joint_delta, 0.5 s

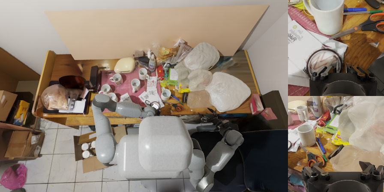R joints 84 -73 -86 116 3 -28 -80, 300 -448 176, 74 32 -59, 41 -91 2, 89. L joints -9 -70 84 -105 -106 20 -52, 365 -106 21, 37 -35 -86, -69 -73 0, 23. Camera 14 16 1320, 35 1 -94, -2 -100 -2

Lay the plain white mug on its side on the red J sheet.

L483544501442554470508511
